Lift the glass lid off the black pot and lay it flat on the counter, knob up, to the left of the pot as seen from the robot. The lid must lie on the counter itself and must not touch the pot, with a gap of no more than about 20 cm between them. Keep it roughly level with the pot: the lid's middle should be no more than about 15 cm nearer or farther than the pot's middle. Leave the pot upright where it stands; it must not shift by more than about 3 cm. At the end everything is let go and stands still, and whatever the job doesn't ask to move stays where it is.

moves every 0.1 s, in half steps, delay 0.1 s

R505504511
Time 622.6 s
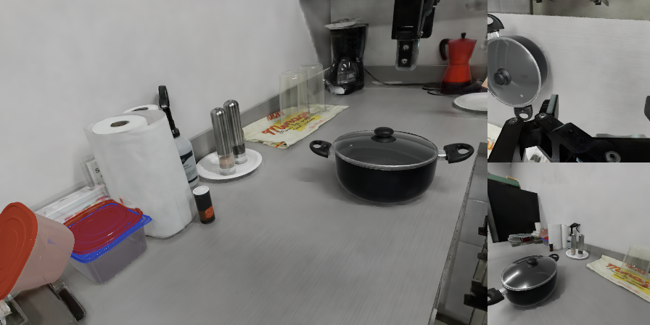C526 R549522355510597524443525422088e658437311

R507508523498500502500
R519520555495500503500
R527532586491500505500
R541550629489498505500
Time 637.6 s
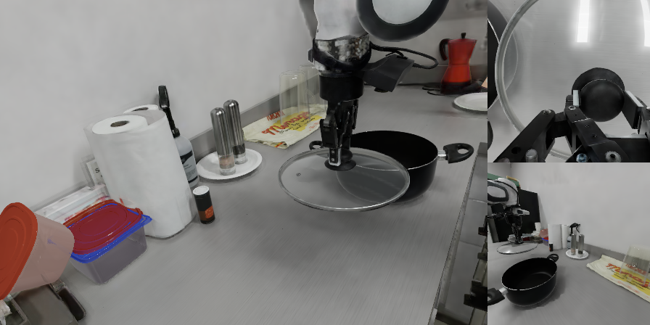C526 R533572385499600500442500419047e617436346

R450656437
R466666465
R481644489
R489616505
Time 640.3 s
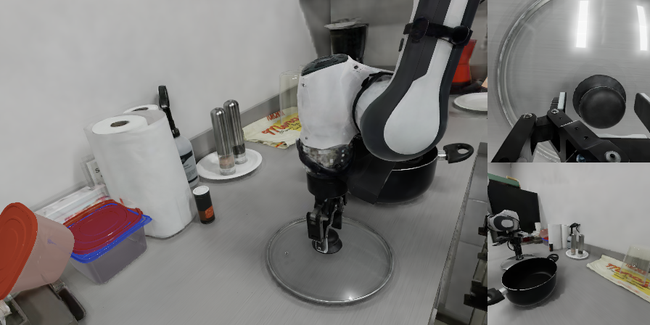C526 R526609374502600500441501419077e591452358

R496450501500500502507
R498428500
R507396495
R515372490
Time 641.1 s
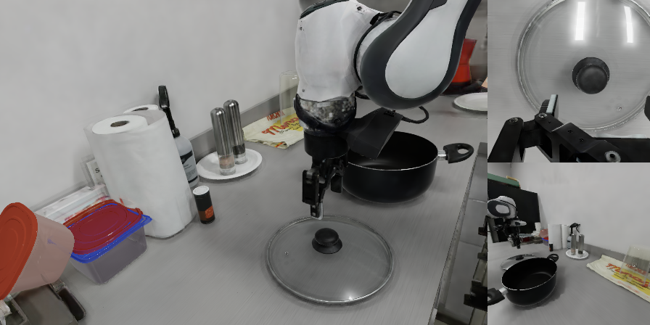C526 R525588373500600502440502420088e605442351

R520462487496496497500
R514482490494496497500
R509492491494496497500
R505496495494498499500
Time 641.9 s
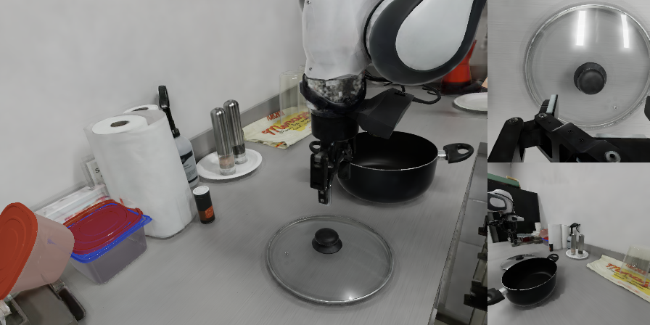C526 R528582372501600501441502419088e611438347

R496496499
R496498499
hold
hold
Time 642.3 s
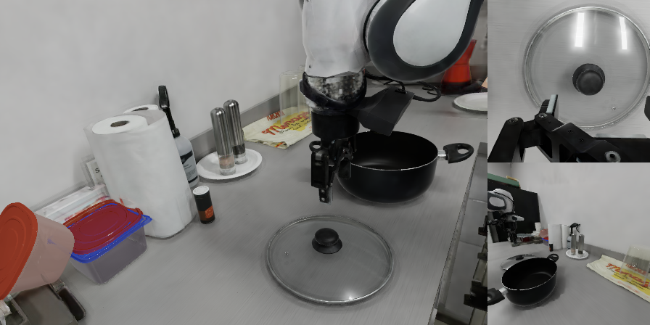C526 R528581371501600500442501419088e611438347

hold
hold
hold
hold
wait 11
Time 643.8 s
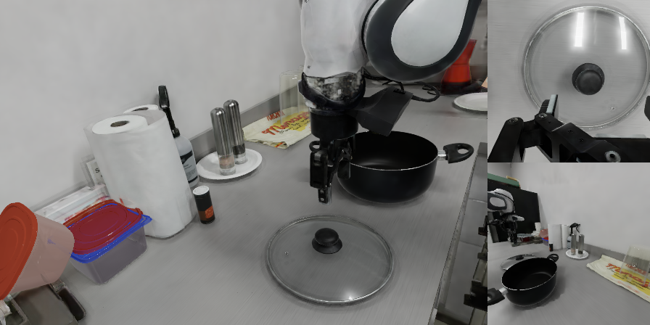C526 R528581371501600500442501419088e611438347

done
